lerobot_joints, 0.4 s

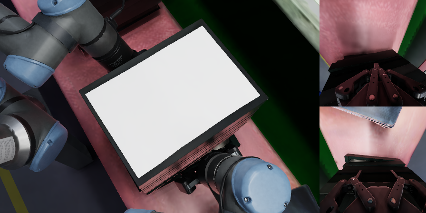R joints -41 -86 -131 -41 101 138, 346 -52 121, -1 28 -96, -100 -3 0, 87. L joints -68 -59 -149 -54 64 -69, 338 194 132, 29 -37 -88, 95 3 30, 0. Camera 219 -84 831, 17 28 -95, 85 -53 0
{"right_j1.pos": -40.8, "right_j2.pos": -86.2, "right_j3.pos": -131.2, "right_j4.pos": -40.5, "right_j5.pos": 100.8, "right_j6.pos": 138.0, "right_grip.pos": 100, "left_j1.pos": -68.1, "left_j2.pos": -59.5, "left_j3.pos": -148.6, "left_j4.pos": -53.9, "left_j5.pos": 63.7, "left_j6.pos": -68.8, "left_grip.pos": 0}

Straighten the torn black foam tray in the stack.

{"right_j1.pos": -41.3, "right_j2.pos": -87.7, "right_j3.pos": -132.7, "right_j4.pos": -37.6, "right_j5.pos": 101.0, "right_j6.pos": 137.5, "right_grip.pos": 100, "left_j1.pos": -67.1, "left_j2.pos": -61.5, "left_j3.pos": -150.4, "left_j4.pos": -50.5, "left_j5.pos": 63.6, "left_j6.pos": -67.9, "left_grip.pos": 0}
